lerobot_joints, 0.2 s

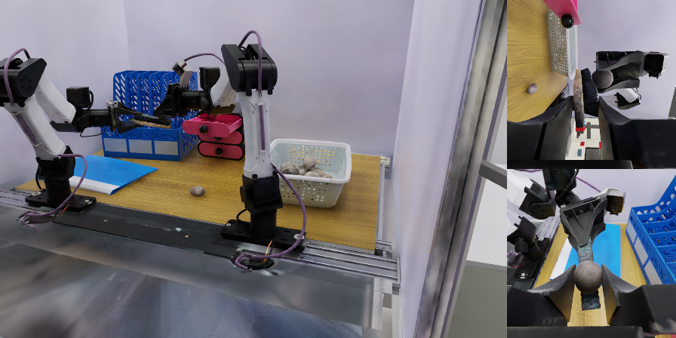R joints 43 100 61 37 -51 1, 257 113 237, -7 100 -2, 100 7 -5, 34. L joints 11 64 15 45 67 -87, 245 183 205, 56 -83 -3, 2 -2 100, 33. Camera -763 -522 493, 89 28 -36, 31 -95 0
{"right_j1.pos": 42.7, "right_j2.pos": 99.9, "right_j3.pos": 61.1, "right_j4.pos": 37.1, "right_j5.pos": -51.2, "right_j6.pos": 0.9, "right_grip.pos": 40, "left_j1.pos": 11.4, "left_j2.pos": 63.6, "left_j3.pos": 14.8, "left_j4.pos": 45.0, "left_j5.pos": 67.2, "left_j6.pos": -86.8, "left_grip.pos": 39}

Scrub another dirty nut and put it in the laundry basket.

{"right_j1.pos": 40.7, "right_j2.pos": 97.9, "right_j3.pos": 57.4, "right_j4.pos": 33.9, "right_j5.pos": -50.6, "right_j6.pos": 1.5, "right_grip.pos": 0, "left_j1.pos": 11.8, "left_j2.pos": 63.8, "left_j3.pos": 14.8, "left_j4.pos": 45.8, "left_j5.pos": 66.8, "left_j6.pos": -87.5, "left_grip.pos": 0}
